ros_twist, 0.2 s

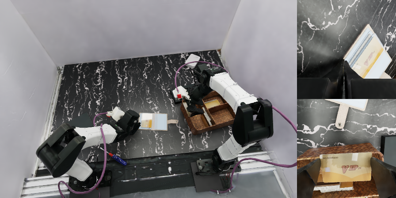R 270 -198 127, -7 54 -84, 99 14 1, 85. L 256 66 18, 63 -18 -75, 49 -66 57, 0. Camera -143 26 891, 54 -4 -84, -10 -99 -2

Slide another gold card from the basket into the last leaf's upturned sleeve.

right_twist: {linear: {x: 0.031, y: 0.128, z: -0.017}, angular: {x: -0.01, y: 0.03, z: -0.16}}
right_gripper: {position: 0.081}
left_twist: {linear: {x: 0.000, y: 0.000, z: 0.000}, angular: {x: 0.00, y: -0.02, z: 0.00}}
left_gripper: {position: 0.000}
